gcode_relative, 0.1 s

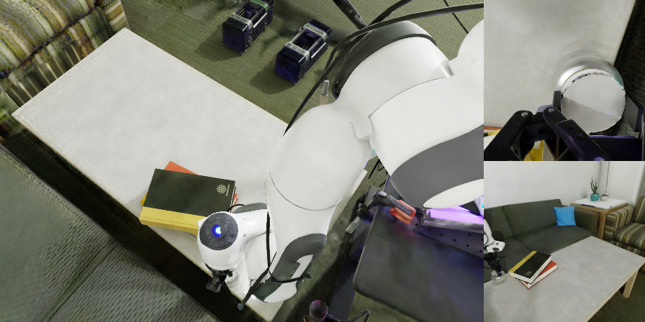R 444 354 58, 0 0 -100, -2 100 0, 64. Camera 323 501 1007, 21 -42 -88, -90 -44 0

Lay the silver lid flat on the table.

G91 G1 X-0.3 Y-0.3 Z6.2 A0.0 B0.0 C-0.1 S23.1
